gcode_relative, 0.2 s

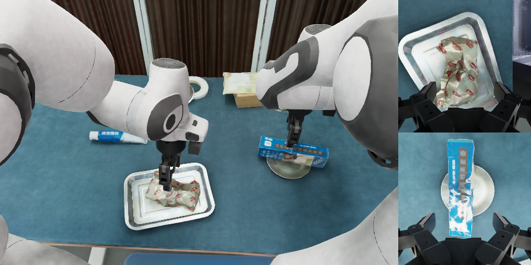R 461 -261 131, 0 -1 -100, -99 16 0, 85. L 324 65 100, -22 4 -97, -96 14 23, 85. Camera -113 -39 819, 63 4 -77, 4 -100 -2

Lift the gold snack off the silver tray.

T1 G91 G1 X-0.7 Y-0.2 Z0.4
T2 G91 G1 X0.1 Y-0.4 Z-0.4
